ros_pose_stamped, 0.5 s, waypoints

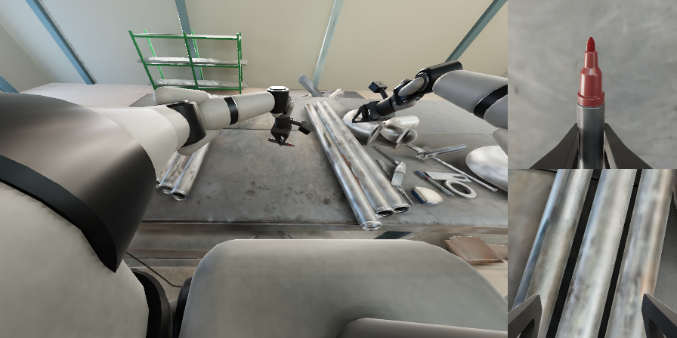R 645 -416 178, 61 12 -78, 20 -98 0, 65. L 587 -73 98, 10 -14 -98, -91 38 -15, 15. Base. Camera 64 59 462, 70 -2 -72, 0 -100 2
right_pose: {position: {x: 0.6450, y: -0.4159, z: 0.1784}, orientation: {x: -0.939, y: -0.093, z: -0.331, w: 0.033}}
right_gripper: {position: 0.0648}
left_pose: {position: {x: 0.5871, y: -0.0734, z: 0.0976}, orientation: {x: -0.551, y: 0.830, z: -0.087, w: 0.005}}
left_gripper: {position: 0.0147}
base: {forward: 0.0000, left: 0.0000, turn_left: 0.000}

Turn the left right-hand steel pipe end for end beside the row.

right_pose: {position: {x: 0.6488, y: -0.4019, z: 0.1777}, orientation: {x: -0.937, y: -0.086, z: -0.337, w: 0.033}}
right_gripper: {position: 0.0660}
left_pose: {position: {x: 0.5455, y: 0.1018, z: 0.1080}, orientation: {x: -0.761, y: 0.642, z: -0.089, w: 0.038}}
left_gripper: {position: 0.0000}
